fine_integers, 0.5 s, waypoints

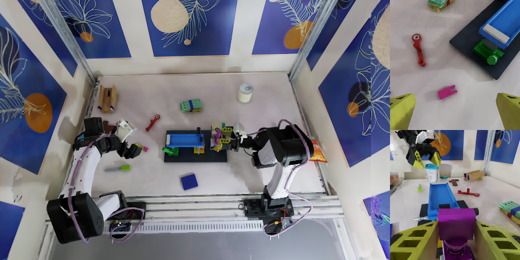R 279 -115 127, 26 96 1, 96 -26 1, 34. L 260 249 142, 47 -55 -69, -75 -66 1, 85. Camera -169 -15 949, 51 1 -86, -2 -100 -2
27902,-11532,12685,-13883,-10759,-14196,3386,26046,24856,14236,23849,-10766,10072,8490

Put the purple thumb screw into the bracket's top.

27873,-11436,12466,-13927,-10791,-13984,0,26059,24848,14246,23846,-10768,10072,8542
